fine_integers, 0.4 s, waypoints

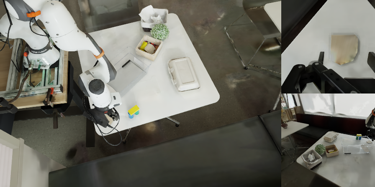R 354 -434 45, 0 0 -100, -80 60 -1, 76. Camera 497 -901 1200, 4 45 -89, 99 -12 -2
35351,-43442,4519,-14022,28094,-89,7592

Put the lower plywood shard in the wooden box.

35238,-43250,899,-14153,28039,60,7625
